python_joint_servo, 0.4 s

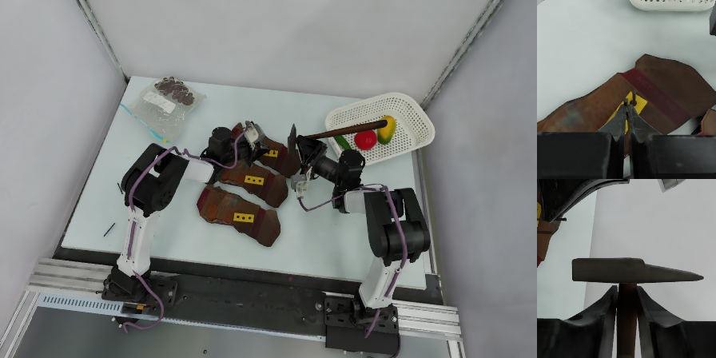R joints 13 111 47 57 -47 -94, 453 -98 164, 49 87 -8, 6 6 100, 20. L joints -24 130 69 47 32 11, 485 5 60, 54 -81 -21, -84 -54 -4, 2. Camera -91 -43 955, 46 3 -89, 10 -99 2
right.servo_j([0.220, 1.935, 0.815, 0.994, -0.824, -1.641])
right.gripper.move(0.020)
left.servo_j([-0.413, 2.277, 1.197, 0.817, 0.563, 0.185])
left.gripper.move(0.002)

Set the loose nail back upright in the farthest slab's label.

right.gripper.move(0.000)
left.servo_j([-0.413, 2.270, 1.191, 0.817, 0.563, 0.185])
left.gripper.move(0.000)
